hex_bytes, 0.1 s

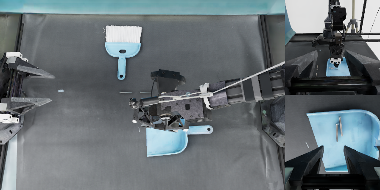R 44 762 136, -1 100 0, 99 1 -17, 34. L -214 528 173, 100 -2 -1, -1 -1 -100, 48. Camera 815, -1 96 28, 100 1 0

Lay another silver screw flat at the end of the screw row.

8008008008008008007588008008008008008003A7
